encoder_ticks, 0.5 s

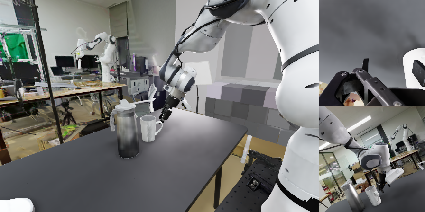R joints -22 35 5 -109 49 146 -110, 646 -140 76, 32 38 -87, -77 64 -1, 70. Camera 20 426 430, 71 -63 -30, -66 -75 0
1794,2447,2103,806,2604,3705,793,70

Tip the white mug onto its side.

1771,2355,2115,673,2646,3709,724,70
